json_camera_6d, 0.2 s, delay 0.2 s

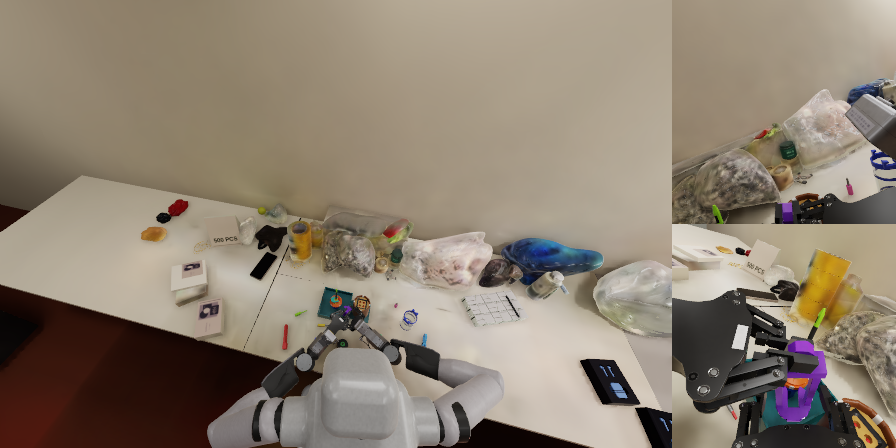R 55 410 1157, -65 -40 65, 68 -69 25, 58. L 48 380 1099, 65 -59 48, 74 65 -20, 10. Camera 1269, 2 -65 -76
{"right": {"position": [0.055, 0.410, 1.157], "rotation": [-0.355, -0.601, -0.716, 0.676, -0.694, 0.247], "gripper": 0.058}, "left": {"position": [0.048, 0.380, 1.099], "rotation": [0.197, -0.485, -0.852, 0.738, 0.646, -0.197], "gripper": 0.010}}

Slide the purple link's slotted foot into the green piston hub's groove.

{"right": {"position": [0.051, 0.404, 1.161], "rotation": [-0.350, -0.598, -0.721, 0.678, -0.693, 0.245], "gripper": 0.034}, "left": {"position": [0.048, 0.379, 1.099], "rotation": [0.197, -0.485, -0.852, 0.738, 0.646, -0.197], "gripper": 0.000}}
